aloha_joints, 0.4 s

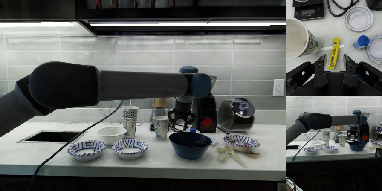R joints -184 -32 32 -99 -70 -50, 896 163 83, 15 33 -93, 75 -65 -11, 40. Camera 340 -415 319, 51 85 -10, 86 -51 0
[-3.204, -0.554, 0.563, -1.723, -1.221, -0.879, 0.48]

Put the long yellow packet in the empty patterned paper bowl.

[-3.199, -0.536, 0.593, -1.773, -1.211, -0.865, 0.48]
